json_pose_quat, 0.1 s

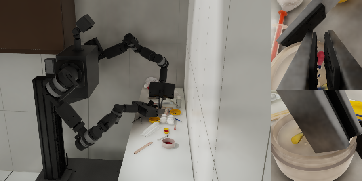R 486 9 25, 74 62 -26, 64 -77 0, 66. L 491 2 40, -6 -67 -74, -100 5 4, 5. Camera 526 -1776 800, -10 93 -34, 99 10 0
{"right": {"position": [0.486, 0.009, 0.025], "rotation": [0.207, -0.746, -0.270, -0.572], "gripper": 0.066}, "left": {"position": [0.491, 0.002, 0.040], "rotation": [0.274, 0.647, -0.671, 0.237], "gripper": 0.005}}

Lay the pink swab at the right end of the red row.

{"right": {"position": [0.485, 0.010, 0.027], "rotation": [0.207, -0.746, -0.272, -0.572], "gripper": 0.059}, "left": {"position": [0.491, -0.003, 0.046], "gripper": 0.000}}
